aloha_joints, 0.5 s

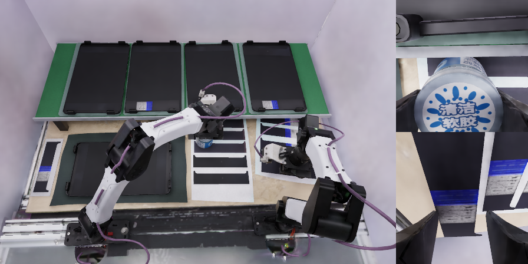R joints -16 68 40 -58 -1 -94, 171 -387 58, 6 -2 -100, 98 -19 6, 52. L joints -53 128 105 -47 -23 -47, 327 -62 47, 49 -2 -87, -4 -100 0, 73. Camera -180 19 963, 49 -6 -87, -6 -100 3
[-0.931, 2.231, 1.827, -0.820, -0.405, -0.819, 0.81, -0.271, 1.189, 0.707, -1.018, -0.013, -1.646, 0.58]

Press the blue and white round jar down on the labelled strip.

[-0.936, 2.183, 1.879, -0.919, -0.406, -0.824, 0.68, -0.236, 1.215, 0.732, -1.073, -0.011, -1.552, 0.52]
